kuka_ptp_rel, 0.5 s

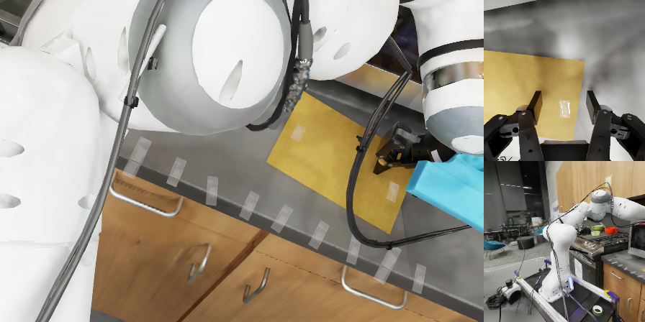R joints -6 58 -64 -101 69 113 -68, 360 -538 164, 13 6 -99, -47 -87 -11, 60. Camera 3 2 1008, 39 -33 -86, -13 -95 30

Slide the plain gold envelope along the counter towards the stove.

PTP_REL {A1 4.72, A2 -1.30, A3 -0.66, A4 -3.70, A5 0.56, A6 1.37, A7 1.09}
GRIP(60.2)
